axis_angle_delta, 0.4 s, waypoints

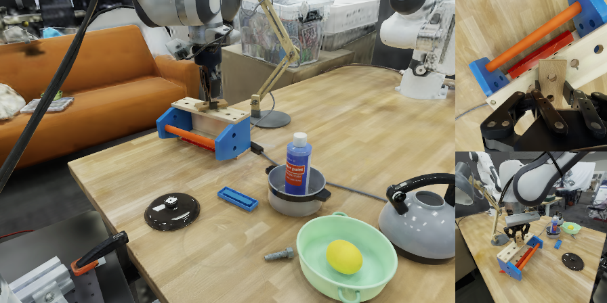R 555 413 138, 0 1 -100, 23 97 1, 40. Camera 169 -337 451, 43 75 -49, 85 -52 -5

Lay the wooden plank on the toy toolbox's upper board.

position: 0.4 0.4 -0.2; rotation: -0.74 -0.67 0.00 0.5; gripper: 0.1
